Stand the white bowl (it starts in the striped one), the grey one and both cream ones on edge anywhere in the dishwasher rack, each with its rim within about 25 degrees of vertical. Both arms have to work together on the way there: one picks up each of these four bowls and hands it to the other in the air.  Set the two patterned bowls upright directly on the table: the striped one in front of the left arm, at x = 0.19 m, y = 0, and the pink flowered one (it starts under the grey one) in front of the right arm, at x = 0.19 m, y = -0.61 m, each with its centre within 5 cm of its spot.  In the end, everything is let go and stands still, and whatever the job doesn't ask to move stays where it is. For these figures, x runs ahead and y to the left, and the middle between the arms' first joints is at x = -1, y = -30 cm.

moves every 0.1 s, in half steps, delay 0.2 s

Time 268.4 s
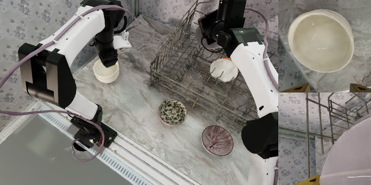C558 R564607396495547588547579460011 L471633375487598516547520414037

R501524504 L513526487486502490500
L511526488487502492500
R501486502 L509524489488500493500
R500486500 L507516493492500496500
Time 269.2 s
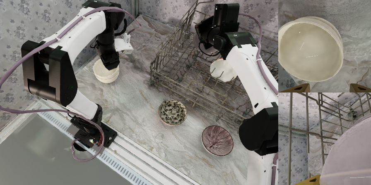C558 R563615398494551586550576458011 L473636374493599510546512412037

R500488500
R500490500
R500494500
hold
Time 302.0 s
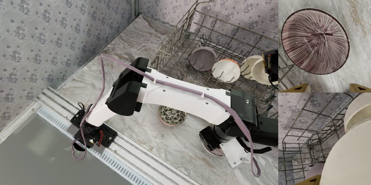C558 R616616361508553585534578448011 L567643294517598514413521455037

R497476521514492493491 L503506498
R500480517511494495491
R501484512508496497491
R503488508 L496500501
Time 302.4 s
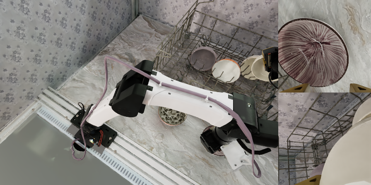C558 R616614363507549587537579452011 L568646293515598510413518455037

R502490503 L496500501
R504490502 L496500501
R503490501 L496500501
R504490499 L496500501
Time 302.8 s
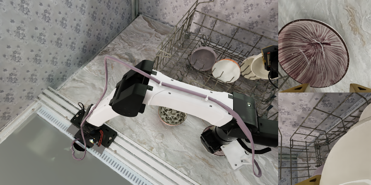C558 R615613364505547588539580455011 L569646293515598510413518455037

R504490499 L496500501
R503490501 L496500501
R501494502 L496500501
R500498500
hold
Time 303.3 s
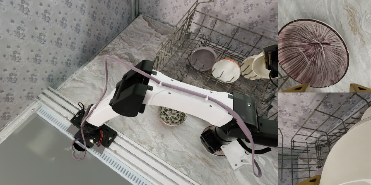C558 R616612364506546589539581456011 L568646293515598510413518455037

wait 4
R505518497499504498491 L488504493
R511534495495504496491 L477508487
R519562492494506494491 L476522490
R524588489492508491491 L485522488502498492500
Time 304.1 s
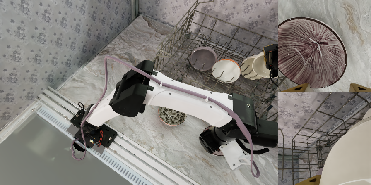C558 R616612364506546589539581456011 L567649294512599510412516455037

R522610485489510491491 L500532493499498488500
R520612487490510492491 L509544496499496488500
R516596492494508492491 L518546502501496490500
R514582495500506493491 L524542508499496491500
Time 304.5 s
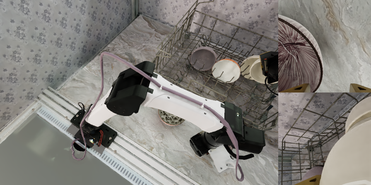C558 R617622363508548587540579453011 L561657293508599511411513456037

R513568501502504492491 L527532508499496491500
R513562501503504493491 L522532507501498494500
R513552501501504494491 L516528509
R511546498501504494491 L511524509
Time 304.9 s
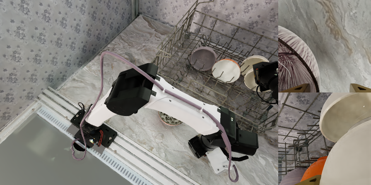C558 R618634363509550586540578451011 L562662293512599511411515456037

R509534496499504496514 L508522512503496501463
R508528494499504496511 L505520511502496503463
R509524492499504496509 L505520511502496503483
R507532488495504496500 L501522512503496505500
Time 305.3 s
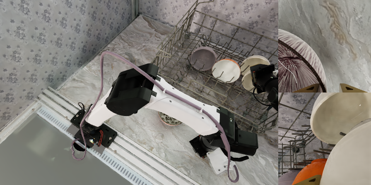C558 R618637364509549587540578452012 L564663292514599510412517456017

R507532488495504496500 L501522512503496505500
R507532488495504496500 L501520512503498505500
R507530488494504499500 L494500502502496503496
R505528489493504500500 L487478492502496503496
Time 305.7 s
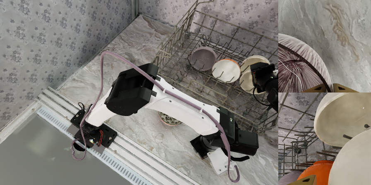C558 R619637365510546588542578454021 L564662292515598510412518456005

R501510480492502503500 L483462485502494503496
R496492469492500503500 L479444480504492502496
R489474455492498506500 L479418476503492501496
R480452441492494506500 L483394468501496494496
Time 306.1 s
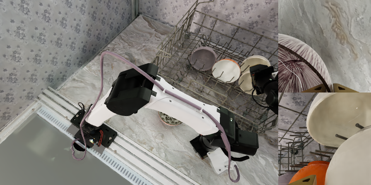C558 R620639364512547587542577453021 L563662293513599510412516455005

R476408439492494503500 L487366470497496488496
R477382441493494500500 L485348478493496483496
R472372444484490491500 L487318495487492470496
R466368446476486485500 L488290503482488459496
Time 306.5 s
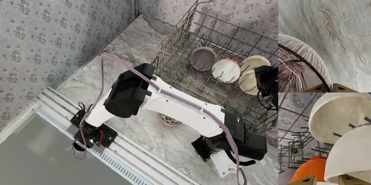C558 R620633358513549586542576451021 L562653289511599511413515454005

R450388433461480478500 L483268511476486451496
R435414414449476474500 L480260516473484446496
R407434394442468471504 L467270530472482444496
R387438379441460470500 L454280536473480446496
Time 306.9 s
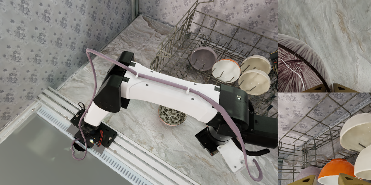C558 R619610355515549586553569451021 L562630290526596506417525450005

R372442360444452468500 L437288542473478446496
R364444348448448465500 L429288548471476442496
R356462344448440463500 L411294558471472442496
R354478345449436460500 L399300565473470441496
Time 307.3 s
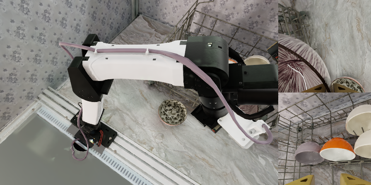C558 R605596345510562578573549452025 L556604297545589501429536439005

R356510358448430458506 L387314572474466440496
R361534369447426456506 L378328577474462440496
R367562392445426455505 L370350586475454442496
R373578412447426454500 L366366591475448442496
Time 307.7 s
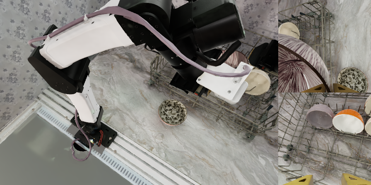C558 R581590332499572569594525475029 L543580309563578502449543426005

R381608438444432453500 L366398598479436447496
R389628454444436453500 L369428606480428453496
R399638462447442454500 L385472609478420464496
R407638462450444454500 L402500612478414471496
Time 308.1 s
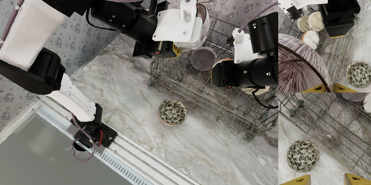C558 R560598325492583556600505507032 L525566323575565511476543413005

R418646457451448456505 L426530608477414480496
R424654455450452454505 L443546606479416483496
R435652450454456456500 L463562602477422487496
R442644450458460459500 L478568599478426486496
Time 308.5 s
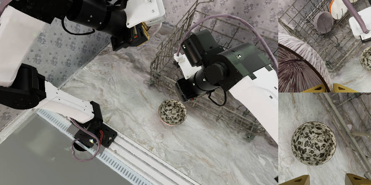C558 R539622326497594535590487541035 L506575344562568539523532408005

R459616450465468466500 L490574593476434485496
R473592456470476470500 L503582587473440485496
R494554458477486477500 L514584578468448485496
R508526461482492483500 L520584569467454484496
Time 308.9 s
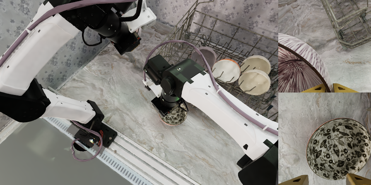C558 R527644324508598520577481561036 L498596359534582546557520420005

R514504464487496487500 L523562552472466480496
R516498463486498490500 L524544542480472477496
R516500460485500488500 L525508526494484477496
R517500457485500488500 L526486517504492478496
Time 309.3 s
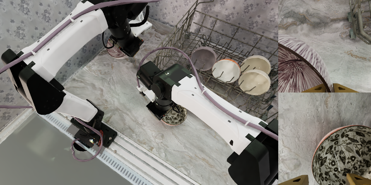C558 R525649324511598519573479565036 L496616369519593531575507434005

R516498460486500490500 L524472510511498481496
R518500462486500490500 L520470508512498482496
R521500467486502490500 L518470509513498484496
R521498471487502492500 L517470508513498484496
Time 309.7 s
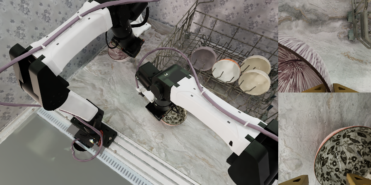C558 R524649323511598518572479566036 L497619371519594527578502438004

R518498476491502494500 L514472507512500485496
R512498485493502497500 L511476502509500489496
R506498491 L507482500507502493496
R504496495 L504490499
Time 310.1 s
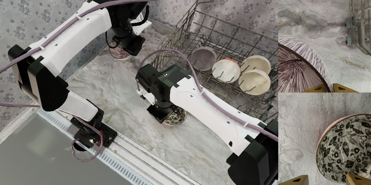C558 R526649320515598514572480567036 L498617372523593530579500439004

R501496497 L501494502
hold
hold
R498496501
